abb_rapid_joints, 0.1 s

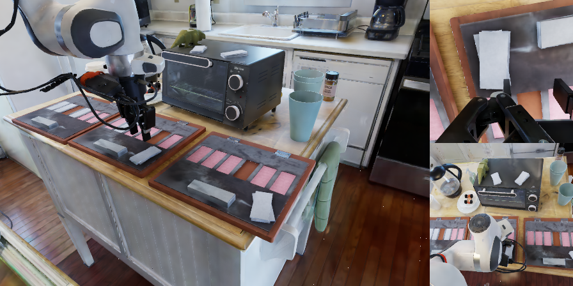R joints -49 7 41 -152 -11 156 10, 419 -49 58, -1 1 -100, 16 99 1, 53. Camera 1 -567 410, 71 47 -52, 54 -84 -3
MoveAbsJ [-49.4,7.2,40.5,-151.8,-10.9,156.4,10.4], vmax, fine, tool0;
g_MoveTo 53.5;

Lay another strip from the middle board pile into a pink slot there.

MoveAbsJ [-52.4,4.8,39.9,-155.0,-9.0,158.0,5.2], vmax, fine, tool0;
g_MoveTo 53.4;
